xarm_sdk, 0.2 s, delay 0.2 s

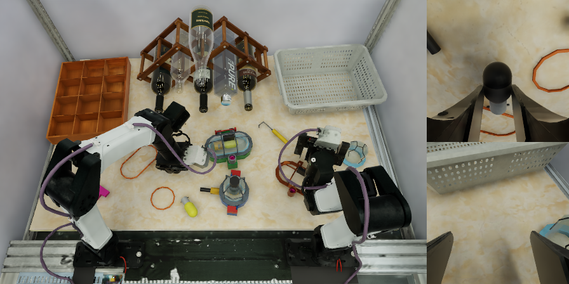R 332 -340 82, 93 -33 -14, -32 -94 7, 88. L 260 130 54, -8 -24 -97, -98 18 3, 32. Camera -153 -37 957, 48 4 -87, 0 -100 -4
right.set_servo_cartesian([332.0, -340.4, 81.7, 154.2, -81.2, 6.7])
right.set_gripper_position(850)
left.set_servo_cartesian([260.0, 129.7, 54.4, 178.1, -14.4, -100.0])
left.set_gripper_position(305)

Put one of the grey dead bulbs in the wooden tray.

right.set_servo_cartesian([332.0, -340.4, 81.8, 154.2, -81.2, 6.7])
left.set_servo_cartesian([264.4, 127.0, 69.3, 180.2, -15.3, -100.5])
left.set_gripper_position(0)
